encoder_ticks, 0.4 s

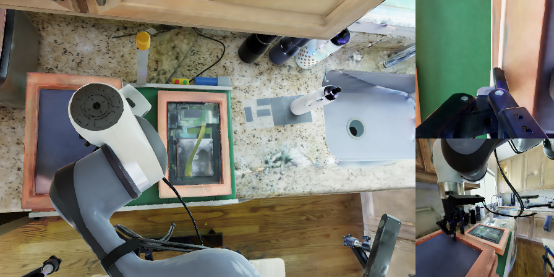R joints -15 14 43 -109 -10 120 31, 551 255 204, 0 1 -100, 0 100 1, 35. Camera 452 199 934, 13 -25 -96, -4 -97 24
1877,2204,2532,812,1934,3414,2403,35

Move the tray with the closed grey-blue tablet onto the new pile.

1874,2190,2535,822,1943,3394,2398,0
